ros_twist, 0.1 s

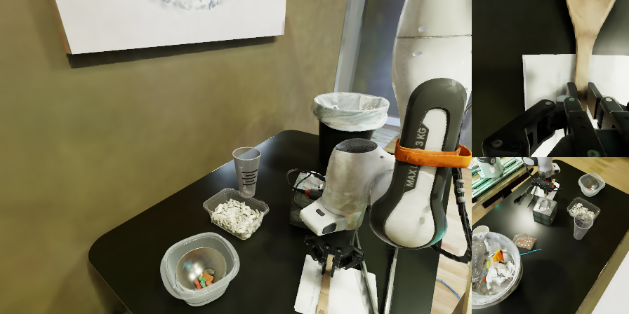R 355 165 15, 1 1 -100, -94 -35 -1, 16. Camera 213 624 562, 62 -63 -46, -72 -69 -3

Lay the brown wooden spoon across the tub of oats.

twist: {linear: {x: -0.071, y: 0.017, z: 0.082}, angular: {x: 0.00, y: 0.00, z: 0.00}}
gripper: {position: 0.000}
